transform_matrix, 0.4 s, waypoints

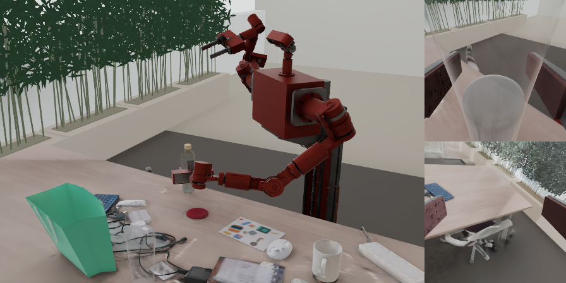R 182 -479 538, 94 2 -33, 11 -96 25, 94. L 418 -74 108, -15 -97 -20, -99 16 0, 60. Camera 942 1677 901, -32 -88 -34, -94 34 0
right matrix: 0.313 0.111 0.943 0.182 0.269 -0.963 0.024 -0.479 0.911 0.247 -0.331 0.538; gripper: 0.094
left matrix: -0.030 -0.988 -0.153 0.418 -0.201 0.156 -0.967 -0.074 0.979 0.002 -0.204 0.108; gripper: 0.060

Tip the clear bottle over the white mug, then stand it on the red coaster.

right matrix: 0.312 0.111 0.944 0.182 0.268 -0.963 0.025 -0.478 0.912 0.245 -0.330 0.538
left matrix: -0.027 -0.989 -0.146 0.418 -0.203 0.149 -0.968 -0.071 0.979 0.004 -0.204 0.115; gripper: 0.019
